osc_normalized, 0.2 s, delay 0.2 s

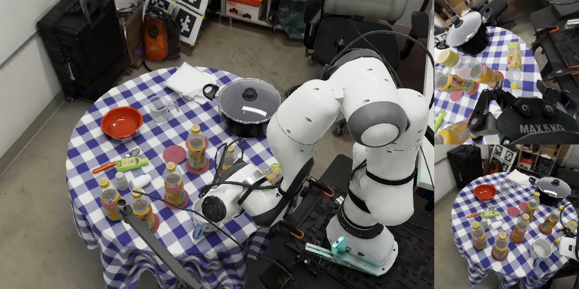R 327 112 119, 11 -67 -74, -95 14 -27, 84. Camera -29 715 1276, 38 -48 -79, -78 -63 0

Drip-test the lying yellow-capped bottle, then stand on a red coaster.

[0.026, -0.168, -0.184, 0.000, 0.000, 0.000, -1.00]
